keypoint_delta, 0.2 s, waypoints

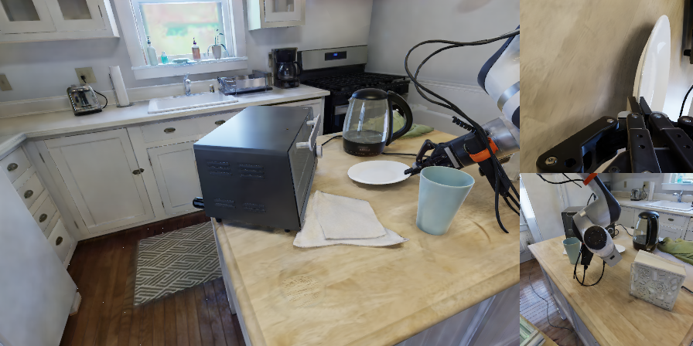R 401 351 627, -69 61 39, -52 -79 32, 4. Camera 388, -3 46 89, 100 6 0

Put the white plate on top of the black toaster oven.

R512431487500496505504503502
